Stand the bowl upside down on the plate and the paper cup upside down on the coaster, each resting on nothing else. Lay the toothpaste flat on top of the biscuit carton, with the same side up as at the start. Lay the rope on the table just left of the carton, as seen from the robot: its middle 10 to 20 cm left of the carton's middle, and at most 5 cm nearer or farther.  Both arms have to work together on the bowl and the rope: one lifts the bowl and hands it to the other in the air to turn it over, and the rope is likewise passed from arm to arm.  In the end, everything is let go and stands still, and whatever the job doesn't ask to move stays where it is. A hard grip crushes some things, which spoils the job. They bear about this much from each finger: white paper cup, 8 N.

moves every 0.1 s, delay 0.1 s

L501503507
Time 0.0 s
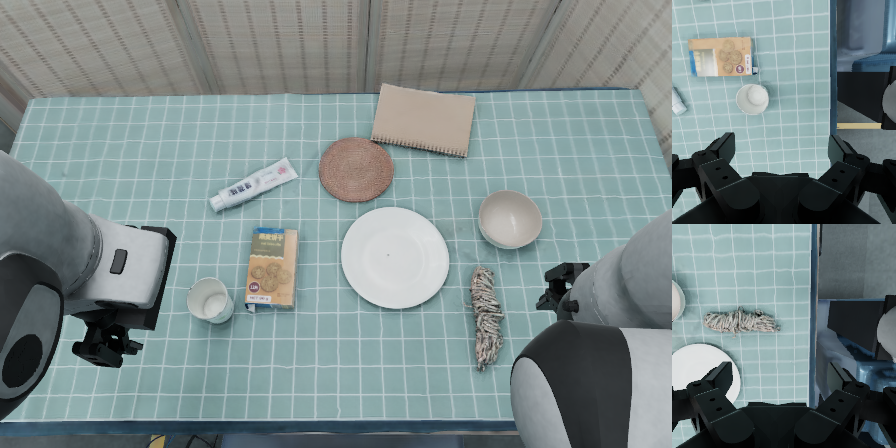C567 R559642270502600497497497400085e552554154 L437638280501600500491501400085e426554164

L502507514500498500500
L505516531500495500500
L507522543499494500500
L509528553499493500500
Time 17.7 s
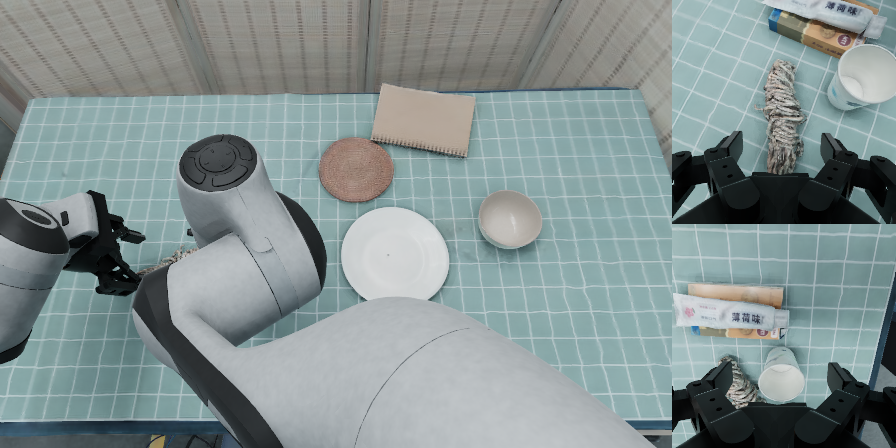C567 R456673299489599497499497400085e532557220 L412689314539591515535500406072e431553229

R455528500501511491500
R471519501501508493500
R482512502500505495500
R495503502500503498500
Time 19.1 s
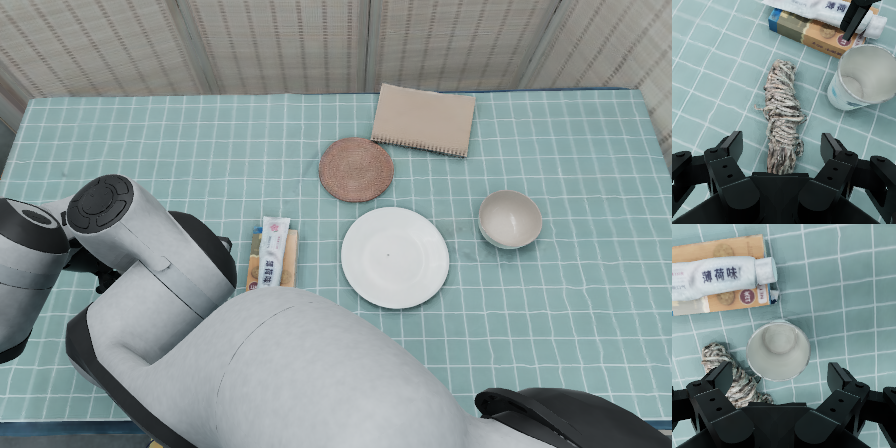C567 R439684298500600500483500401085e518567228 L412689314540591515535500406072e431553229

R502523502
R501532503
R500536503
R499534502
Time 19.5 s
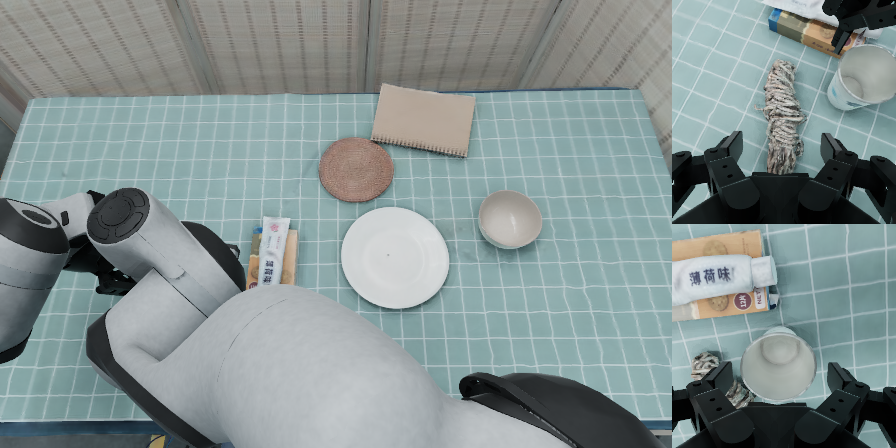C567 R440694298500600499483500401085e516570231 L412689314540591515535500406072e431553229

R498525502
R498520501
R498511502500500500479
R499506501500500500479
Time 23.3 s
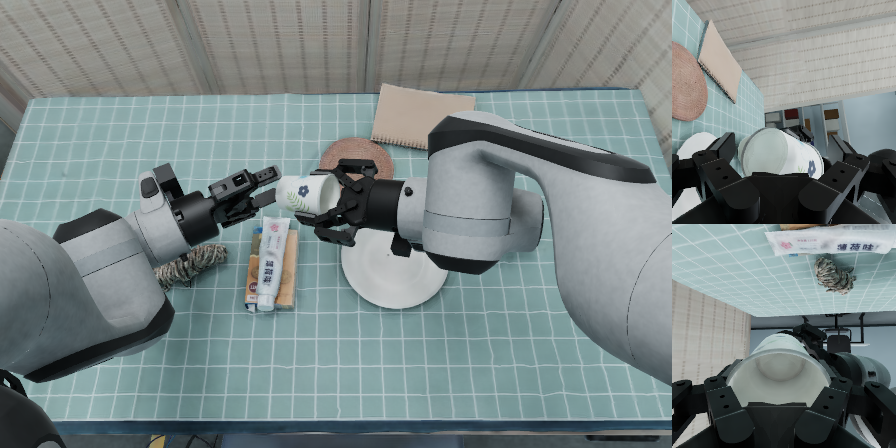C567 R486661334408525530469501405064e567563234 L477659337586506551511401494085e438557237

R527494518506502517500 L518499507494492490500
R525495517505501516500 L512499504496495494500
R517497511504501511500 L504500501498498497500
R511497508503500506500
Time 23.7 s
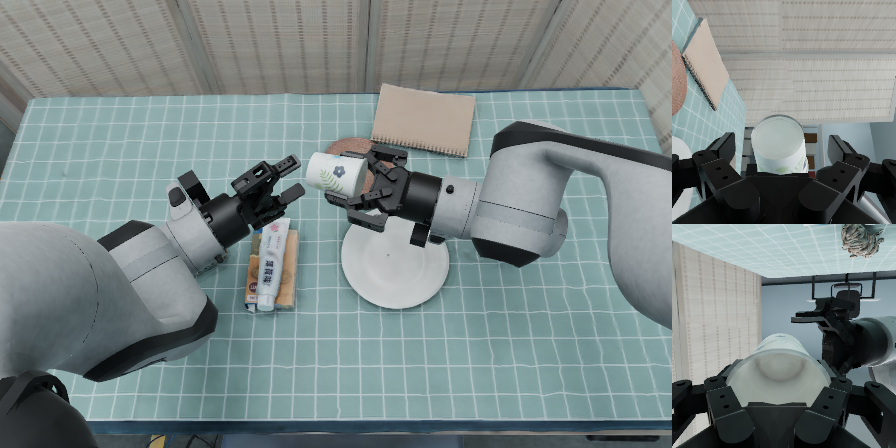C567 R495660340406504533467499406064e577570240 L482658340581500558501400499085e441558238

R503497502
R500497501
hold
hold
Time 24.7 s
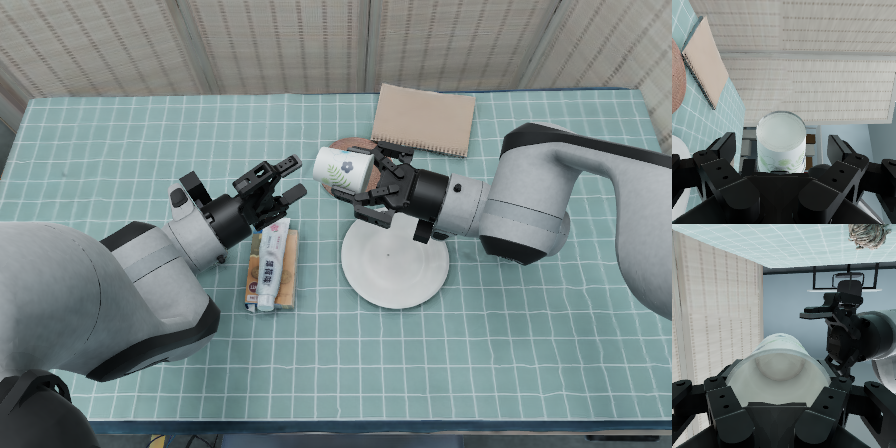C567 R497659341406500533467500406064e579572242 L483659340581500558500400500082e441559238

L522501517
L525503519
L523503518
L518501514
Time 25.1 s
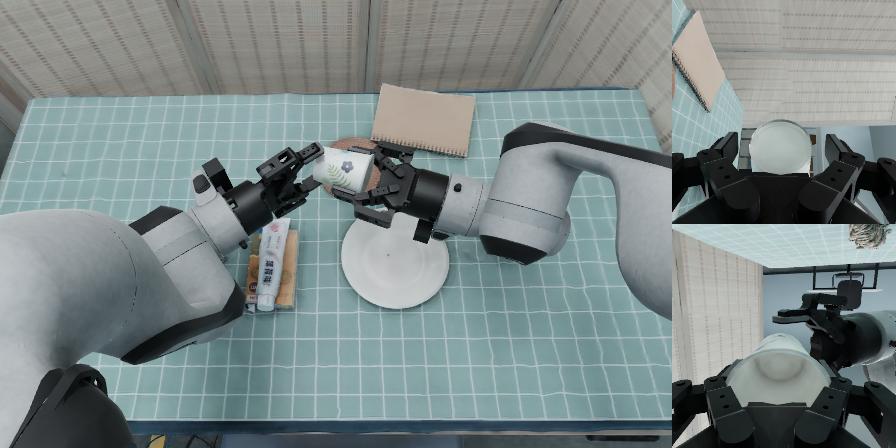C567 R497659341406500533467500406064e579572242 L492659346582500558500400500080e444561241

L514501511
L508501507500500500473
L504501504500500500473
L501501502500499500475
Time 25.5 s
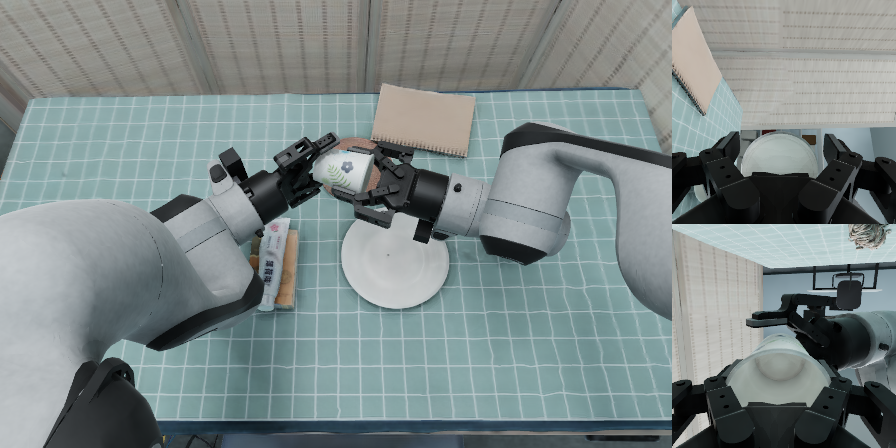C567 R497659341406500533467500406064e579572242 L496659350582500558500400500072e447562242

L501500501500499500485
L501501501500500501495
hold
hold
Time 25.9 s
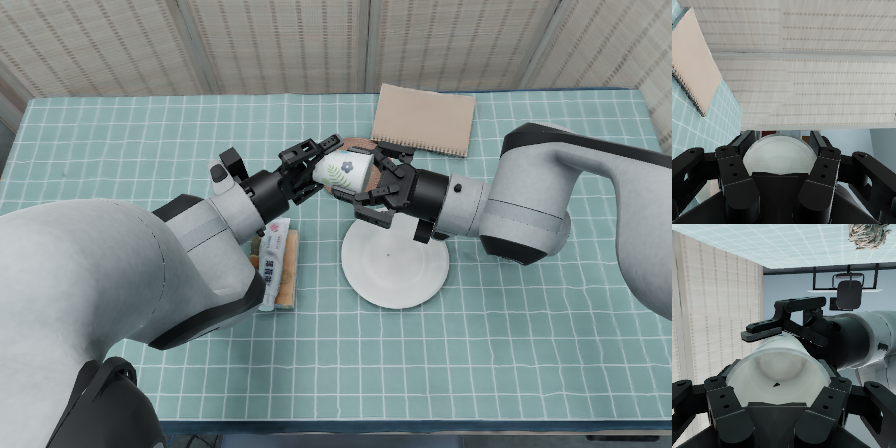C567 R497659341406500533467500406064e579572242 L496659350581500558500400500052e447562242

hold
hold
hold
R500499500500500500521
R500499500500500500521
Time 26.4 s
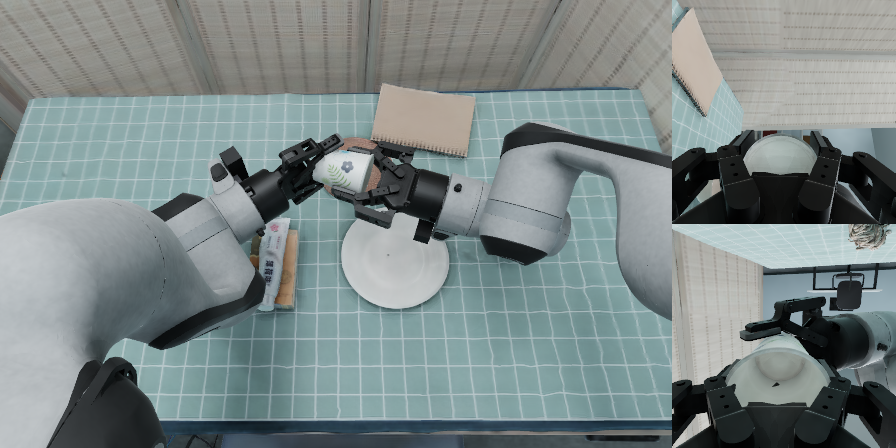C567 R497659341406501533467500406067e579572242 L496659350581500558500400500052e447562242

R506499498500500500518
R512500496500500500510
R526501490
R535501485500500498500
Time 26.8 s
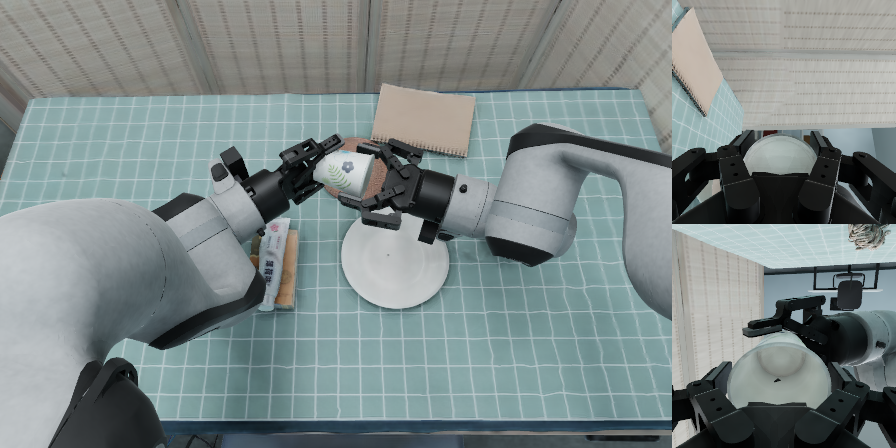C567 R500659341406500533467500406085e579571240 L497659350581501558501400500052e447563242

R544501483501498491500 L503501505504501505500
R546501482501497485500 L506502510507503510500
R547501485500495478500 L511504520512505518500
R547505484501495473500 L514506525515506523500
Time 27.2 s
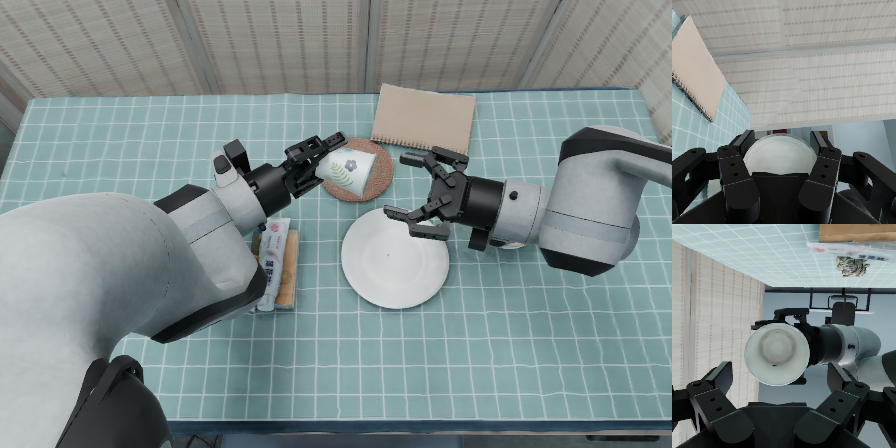C567 R518659335406514531470507405085e579565232 L498660353583505556511401492052e448563243

R548507485501495470500 L515510528517506526500
R547508485501495471500 L516512527517507526500
R547512485500494470500 L514516526517507527500
R548514486500495471500 L513517527518507527500
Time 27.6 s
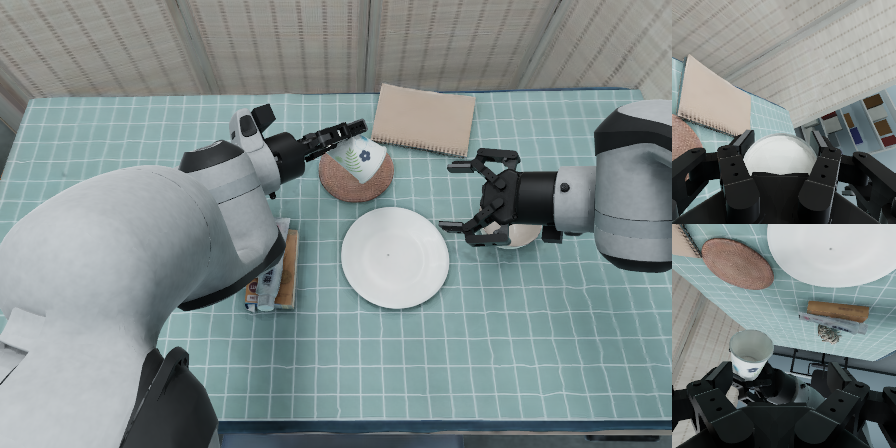C567 R539662330418551526483521404085e571556222 L504664364582525551545417467052e454567246

R548516486501495470500 L513520524518506527500
R547518485501495470500 L512523522518507526500
R546522486501495470500 L509527519518507527500
R544524487501495470500 L508527518518506526500
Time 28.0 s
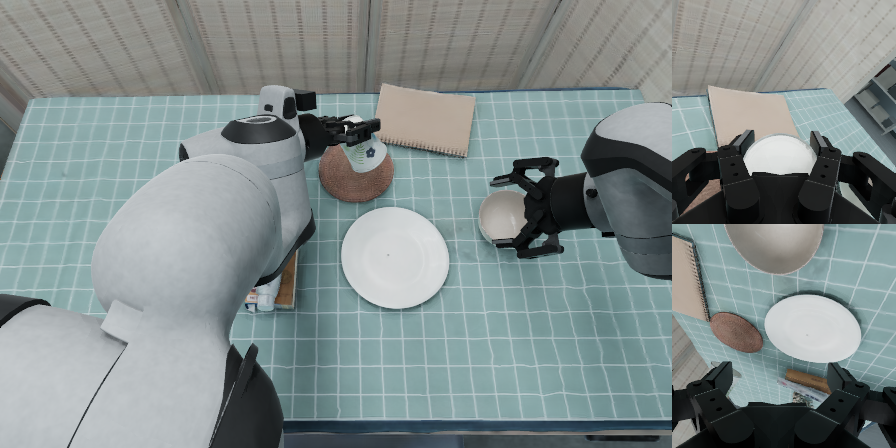C567 R559668325445580523501529404085e566553216 L508673373574544552568453444052e463575249

R542529488501495471500 L506530514516505525500
R540532489501495471500 L506531511515505523500
R531528492501496476500 L502531508511504516500
R524525494501497480500 L501530506508502510500
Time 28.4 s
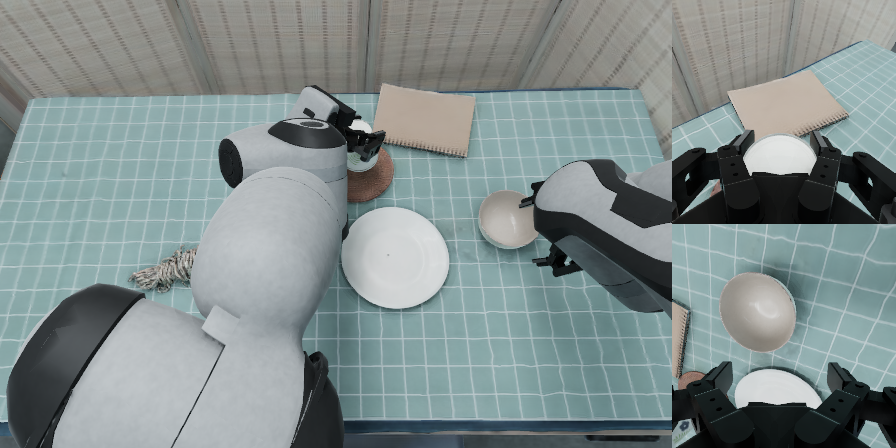C567 R576680321479595524520528406085e564552216 L511686378560556556572492431052e472584252

R513514498501499489500 L499525503504501505500
R507506500500500495500 L499519502
R502501502 L500510501501500499525
R502500502 L499505501501500499525
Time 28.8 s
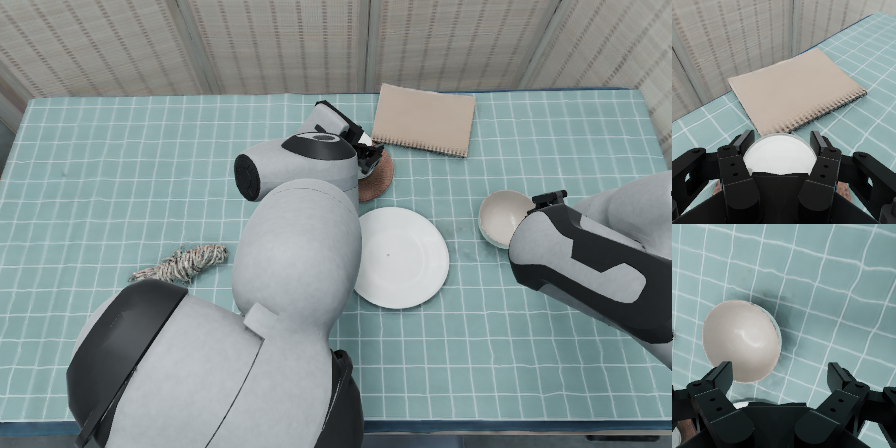C567 R581685320493597525525526407085e565553218 L511695379557558558571500430054e475590254

L500501501500500499522
L500500500500500500513
hold
hold
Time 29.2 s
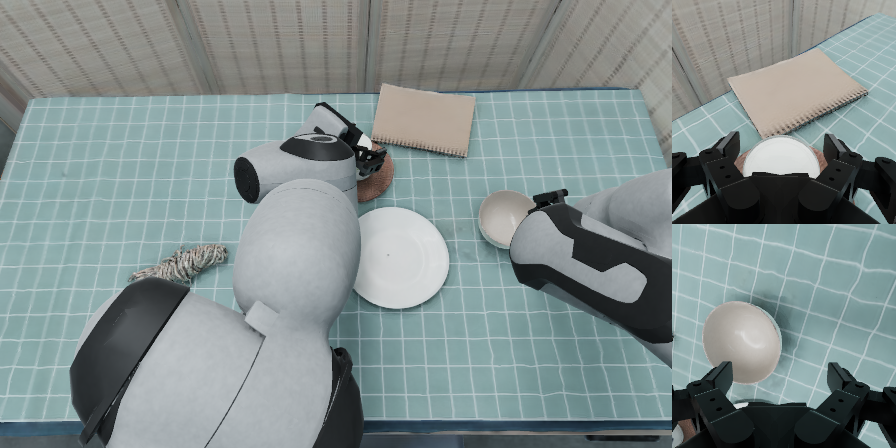C567 R581685320493597524526525407085e565553218 L511696380557557558571500430077e475591254

hold
hold
hold
hold
R500505501501500500460 L498495498
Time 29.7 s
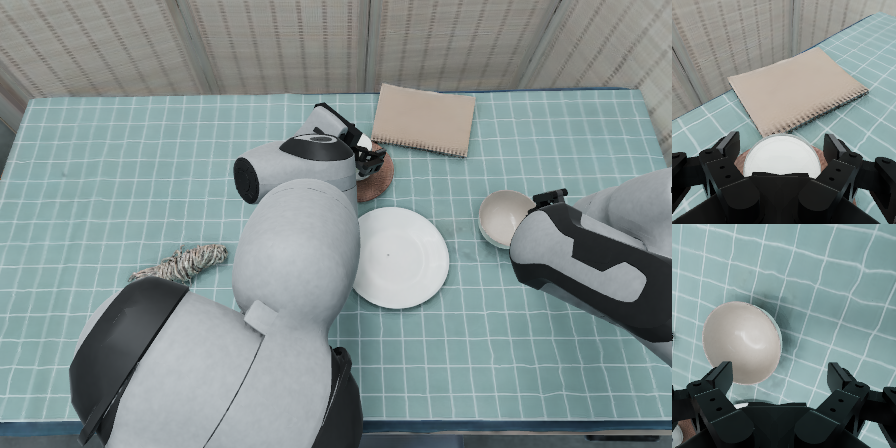C567 R581685320493597524526525407085e565554218 L511696380557557558571500430077e475591254

R499510503501500500460 L496490497
R498522506500500500460 L491478492
R498529508500500500463 L488470488
R500532510500500500472 L487468485
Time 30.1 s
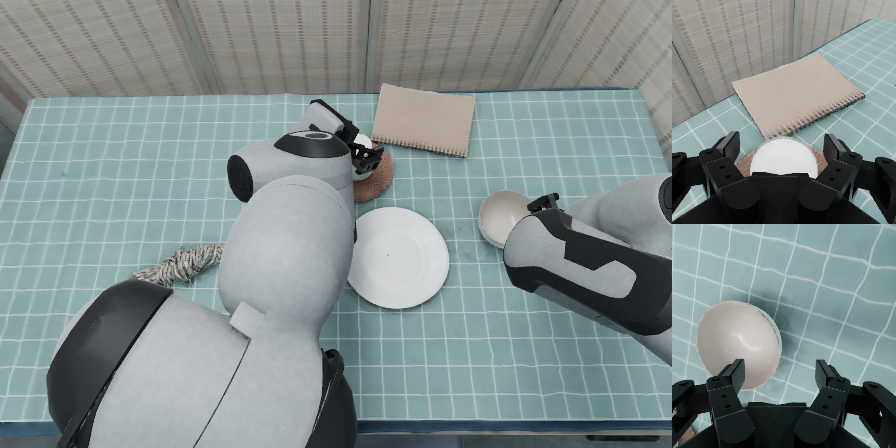C567 R580692322493597524526525407055e568557224 L508689377557557559571500430077e472585252

R500531509500500500481 L488470486
R499522507500500499490 L492483490
R499516506 L495490495
R499509503500500500464 L498498498
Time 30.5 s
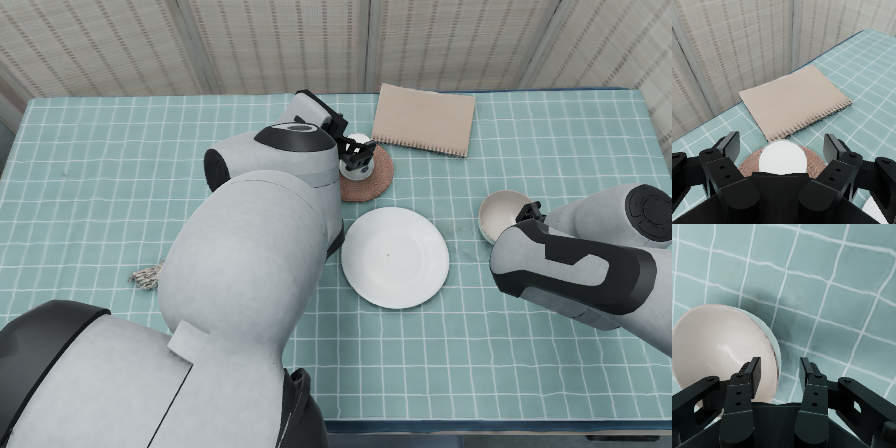C567 R580702324493597524526525407036e572562232 L505680373558557559571500430077e469577247

R501505502500500500464
R501501501500500500464
R500499500500500500472
R500500500500500500481
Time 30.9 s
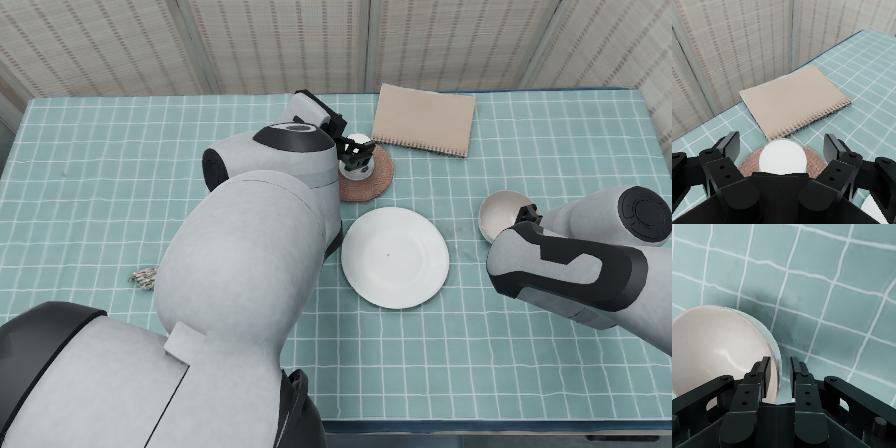C567 R580704325493597524526525407015e572563234 L504680373557557559571500430077e468576247

R500500500500500500490
R500500499500500500495
R500500499500500500495
R499494499500501501495 L497498497496500497508
R498488499500501502495 L493496494493501495508
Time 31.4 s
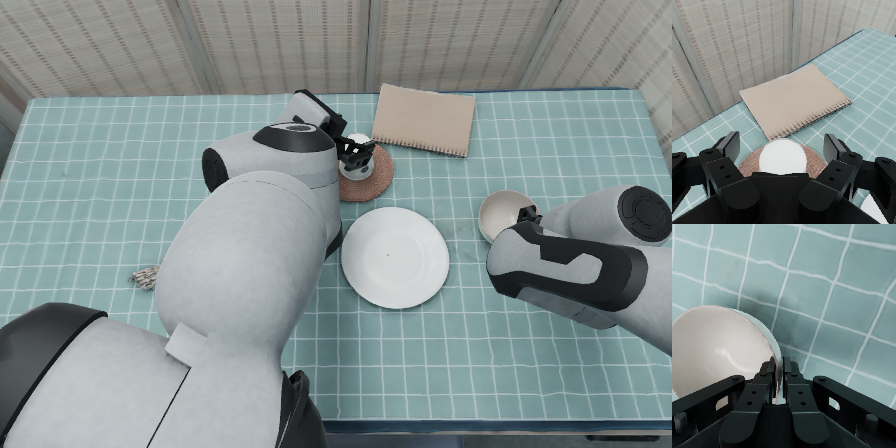C567 R580704325493597524526525407005e572563233 L504680373558557558571499430078e468576247

R490471499500501509495 L483490488486503490506
R482459498499502515495 L477486484481504486500
R468450497499503524495 L472483477476505483500
R457449497499504530495 L471483475474505481500
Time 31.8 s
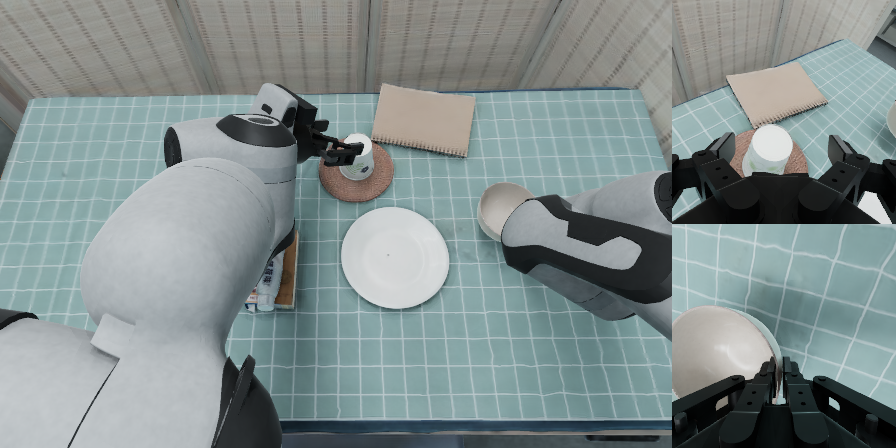C567 R575693324479595523518527405005e572558226 L498675367569557543567472431085e460571247

R445454497500504533495 L473484472473505481500
R444460496500505533495 L473484473473505481500
R438468496499505532495 L475485472474505481500
R436472496499506532495 L476485471474505480500
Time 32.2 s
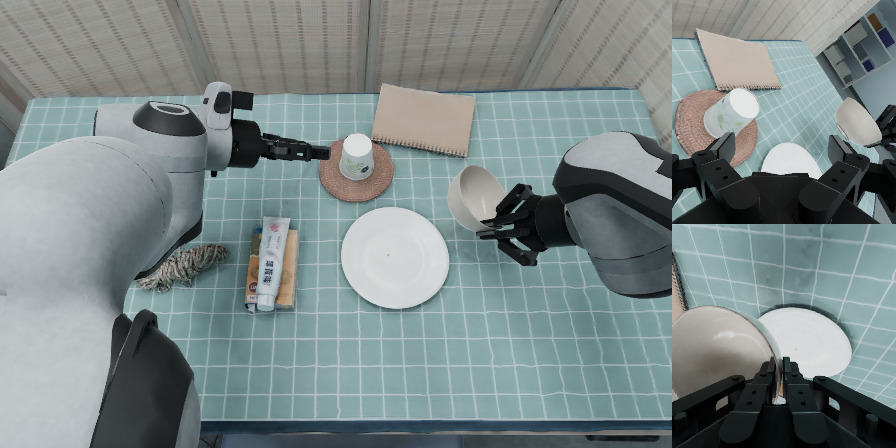C567 R552675322440577522498527404005e570554218 L487668355587546518548430447085e448568249

R435477496499506532495 L478489469474505481500
R434480495500506532495 L481490467474505481500
R434485496500506532495 L485492468476504481500
R434487497500506532495 L487494468477504482500
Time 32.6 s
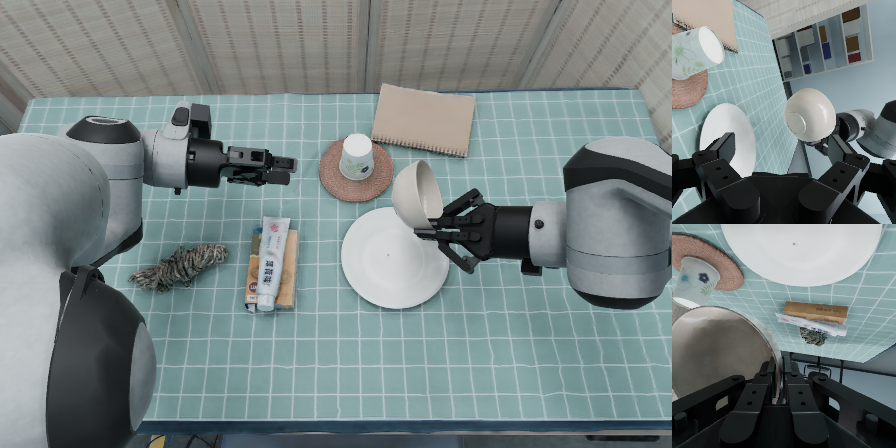C567 R525666318414543526480516403005e571555219 L478663340598521499520405477085e439571254

R438490497500506530495 L491497475483503486500
R444492498500506527495 L495498483488502490500
R462494500500504518495 L500498494494501496500
R476496501500503511495
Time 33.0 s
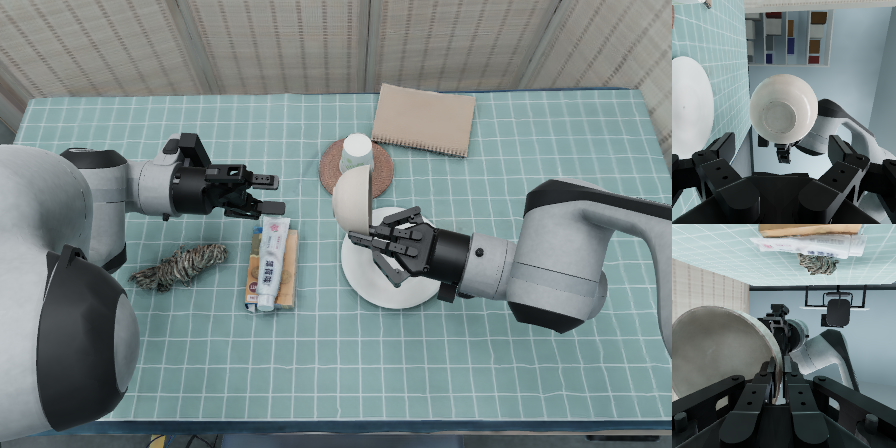C567 R500662315405507531469502405005e578561227 L475661330600501492501400500085e435574258

R492496503500502505495 L500500503
R497496502 L500500502
hold
R501498502
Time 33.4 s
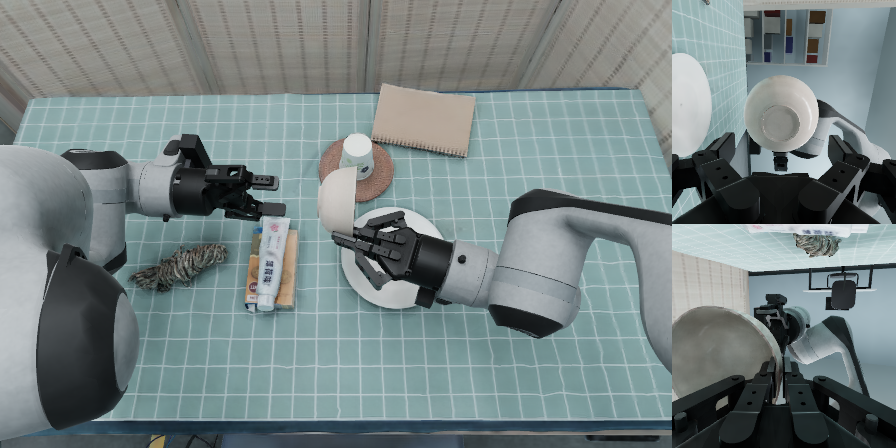C567 R496662315406500533467499406005e580564231 L475661330600500492501400500085e435574258

R500498501
R500498501
hold
hold
hold
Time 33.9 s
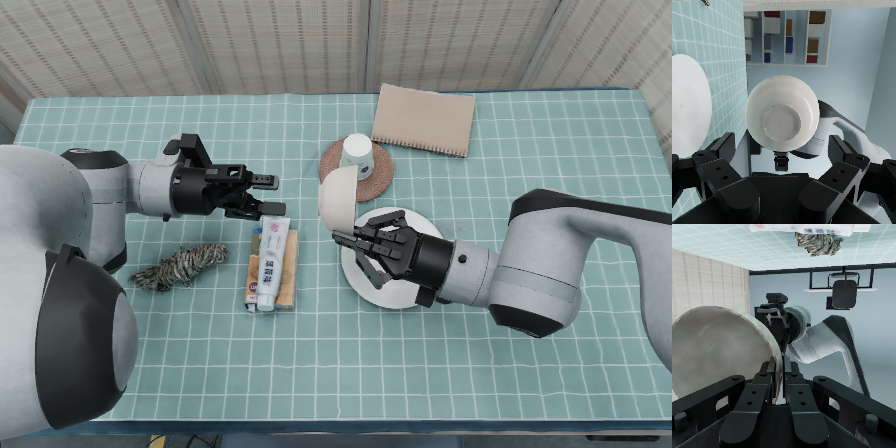C567 R496661316406500533467499406005e580564230 L475661330600500492500400500085e435574258

L505501499500500500475
L511501498500500500475
L522501496500500500478
L528500495500499500488
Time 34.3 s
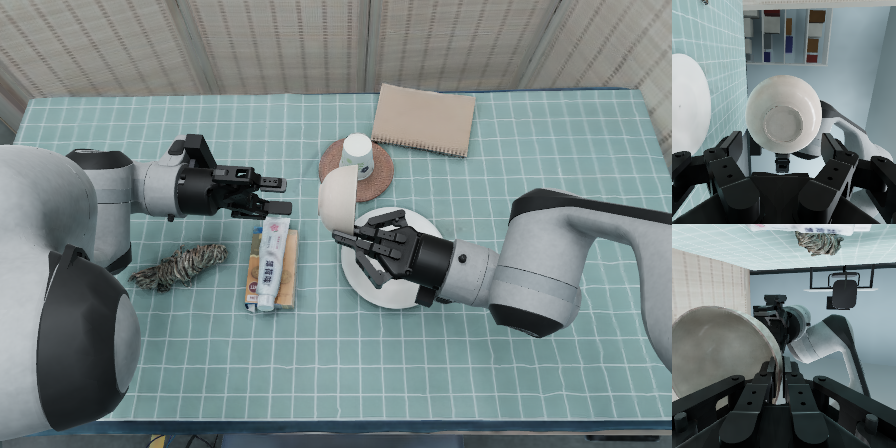C567 R496661316406500534466499406005e580564230 L478662330600500492500400500067e435574258

L527499495
L521500496
L511500498500500500470
L505500499500500500470
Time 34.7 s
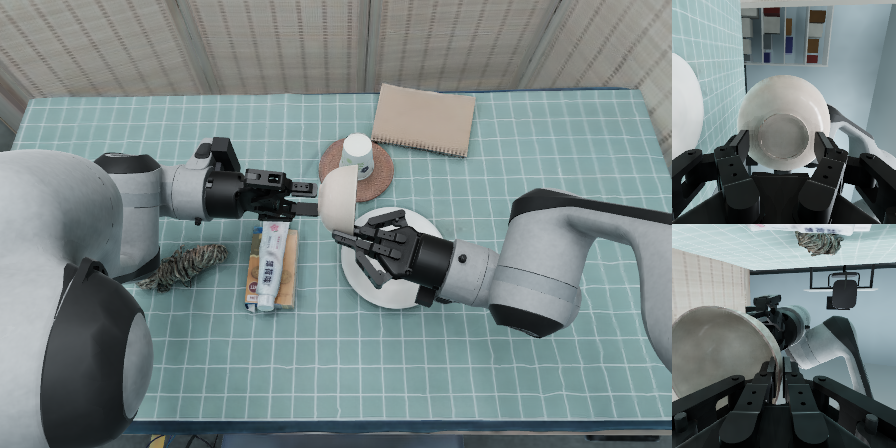C567 R496661316406500534466499406005e580564230 L488662329600500492500400500059e438572256

L501499500500500500473
L501500499500500500482
L501500499500500500484
L501500499500500500484
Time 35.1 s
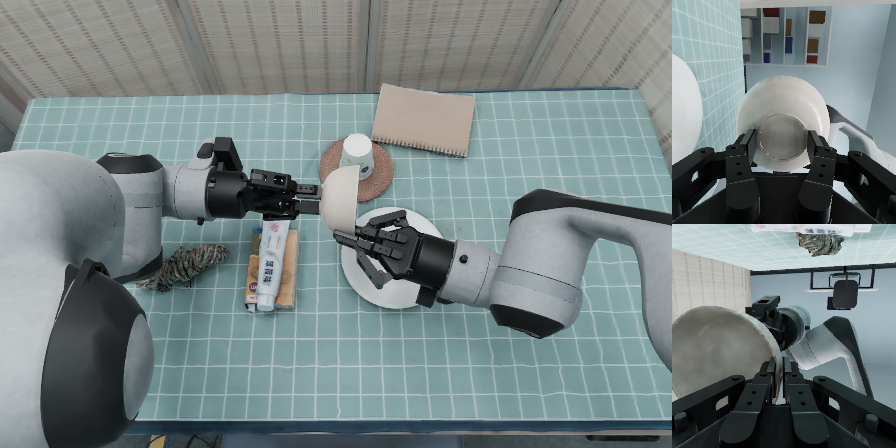C567 R497661316406500534466499406005e580564230 L488661329600500492500400500046e439572256

L502500499500500500484
L502500499
L502500499
L502500499
R499500500501499500531 L502500499
R499500500501499500531 L502500499
R505500498500499500529
R515503497499501499521
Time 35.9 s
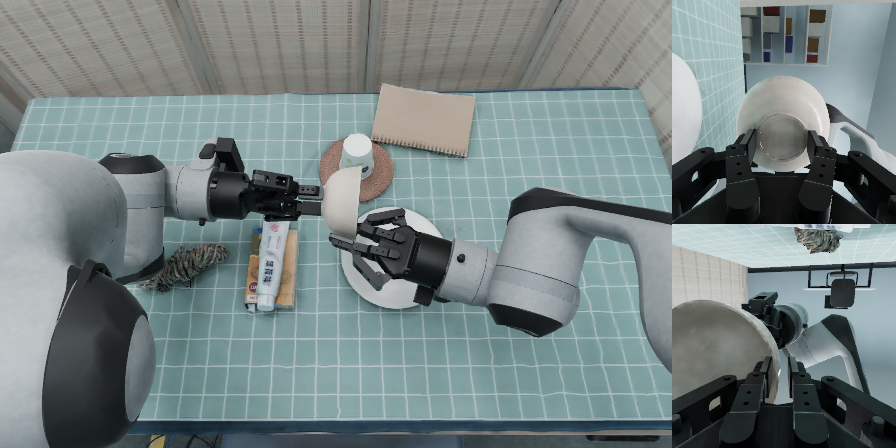C567 R496661315405499533467500405020e580563230 L489662328600500492500400500046e439572256

R529501490500501499540 L498499500
R536499485500500500540
R545495483500500500540 L506501498501501506490
R549493484500500500537 L512503497502501512490
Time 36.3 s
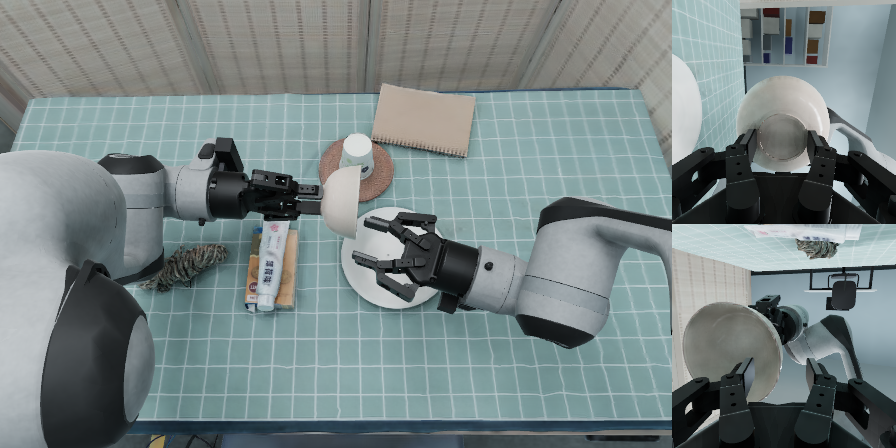C567 R507661312406500534466500406052e580561226 L489662329600501492501400500046e439571255

R550490484500500500529 L523504495504502522490
R550488484500499500521 L529505493505502527490
R550488485500499500512 L532509493506503531490
R551488485 L532510493507503532490
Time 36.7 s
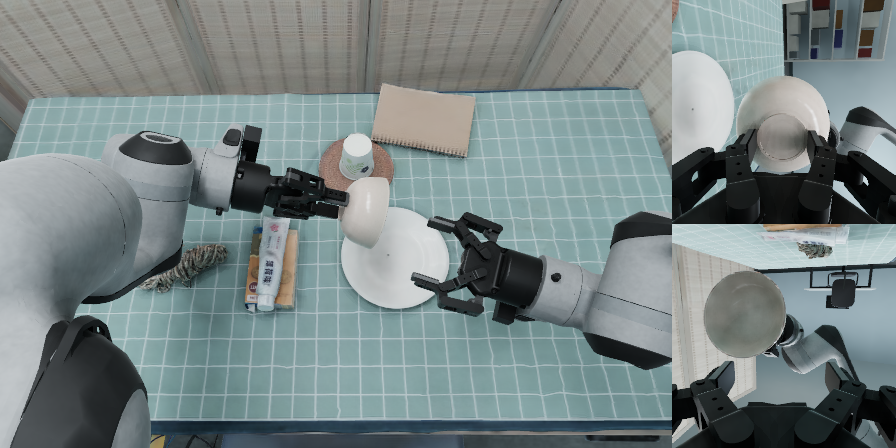C567 R527656307406500534466500406083e581558218 L499664327594533490533406494046e444563245

R550488485 L529516493507503533490
R548489485 L528516494507502533490
R539491488 L526520494506502533490
R530493491 L525522496506502532490
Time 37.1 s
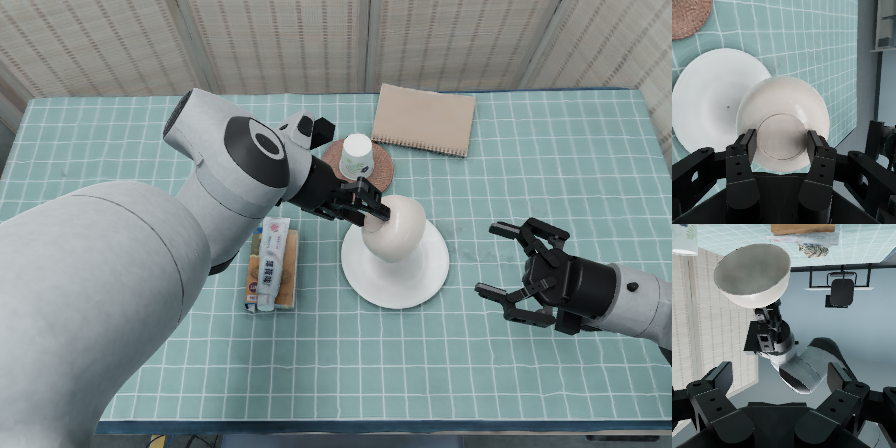C567 R547651302406499534466500406085e582556213 L511670324567573491572432485046e451558233

R515497495 L522525497506502532490
R507499497 L519528499507502533490
R502501498 L513531500507502532490
R501501498 L510531501506502529490
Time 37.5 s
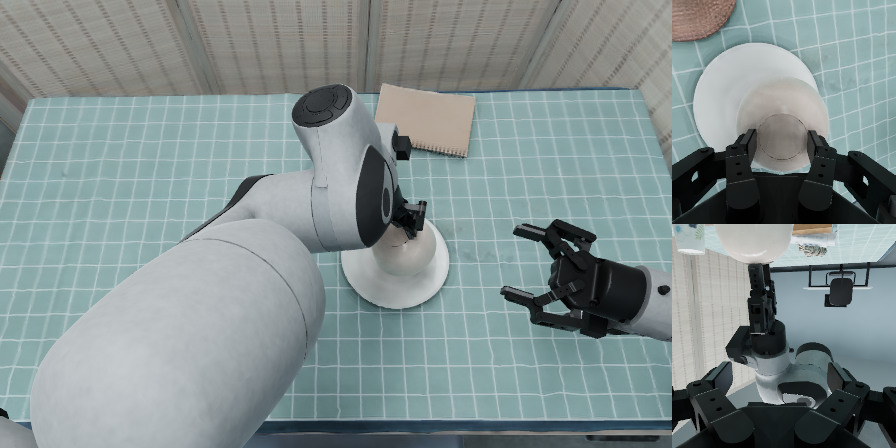C567 R553650301406499533467500406085e584556212 L521681322527596496594473478046e463562231

R502501499 L504531503504501520490
R502501499 L502530504503501514490
R502501499 L499524503501500506490
L500519503
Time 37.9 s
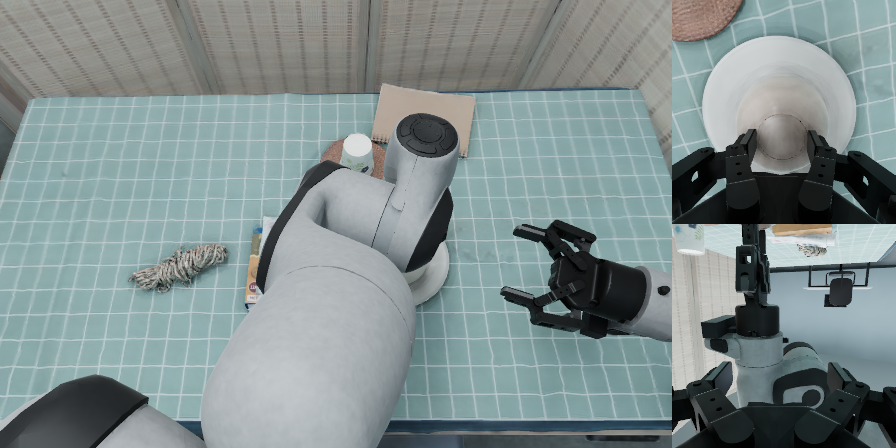C567 R553650301406499533467500406085e584556212 L523694322501600500597499475046e475570232

L501510502500500499522
L500506502500500500522
L501503501500500500522
L502502501500500500514
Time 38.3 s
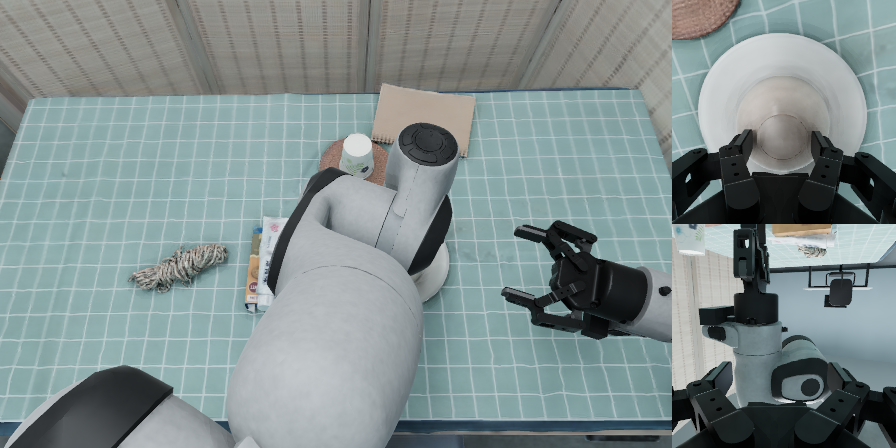C567 R554650301406500533467500406085e584556212 L522698322500600500597500475063e477572233

L502501501500500500505
L501501501
hold
hold
hold
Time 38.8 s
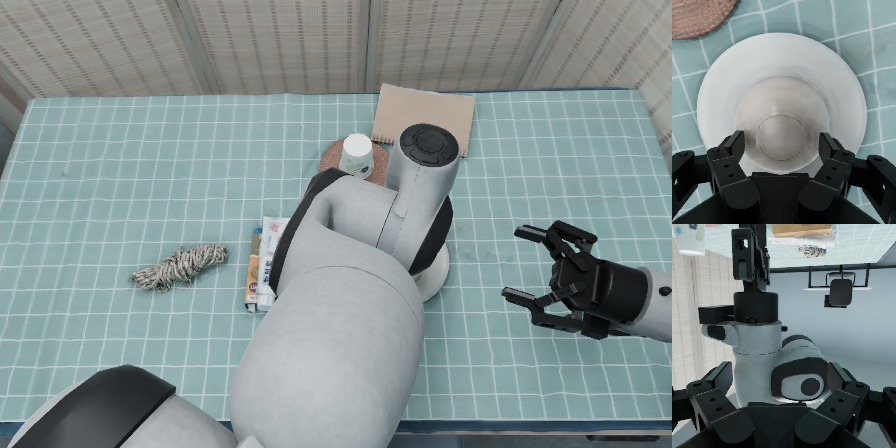C567 R554650301406500533467500406085e584556212 L522698322500600500597500475068e477572233

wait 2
L500495501
L501489501
L500475500
L498465499
L496457497
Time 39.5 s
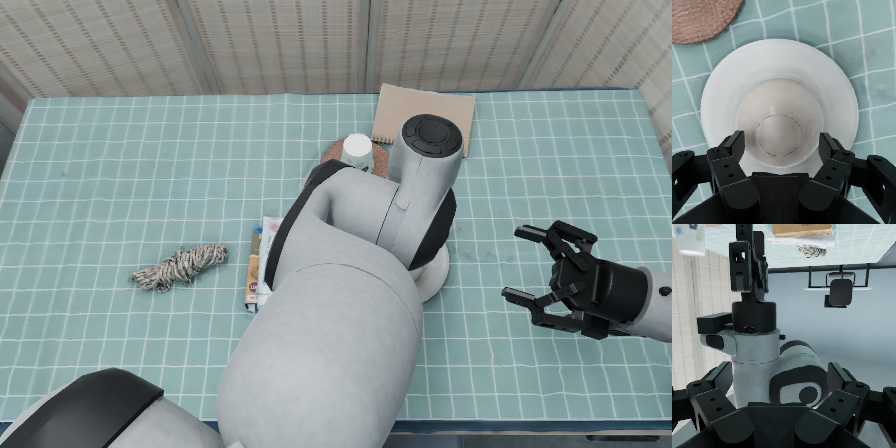C567 R554650301406500533467500406085e584556212 L523692323500600500597500475068e475570232

L494457496
L490462495
L486467493
L486479493
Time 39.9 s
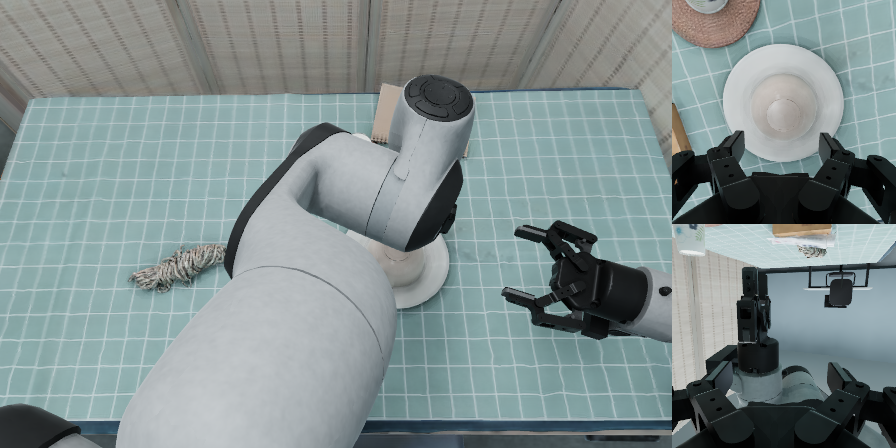C567 R554650301406500533467500406085e584556212 L521675322500600500597500475068e468563228

L489488494
L494497496
L498500498
hold
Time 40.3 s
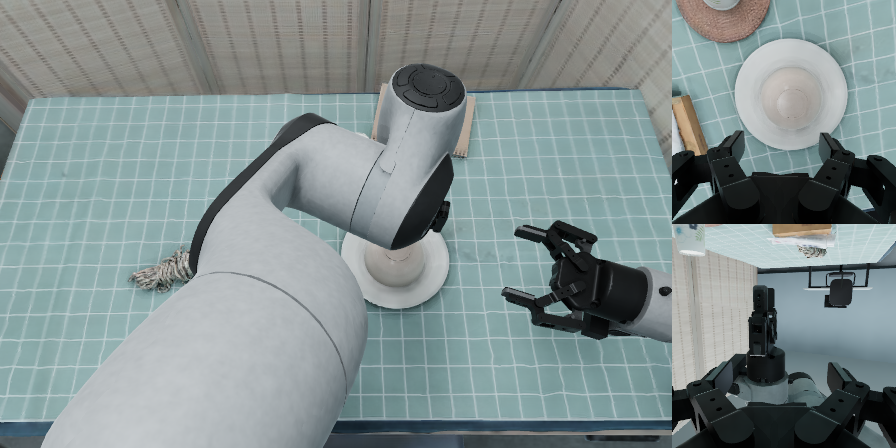C567 R554650301406500533467500406085e584556212 L518671320500600499597500475068e464560226

hold
hold
hold
hold
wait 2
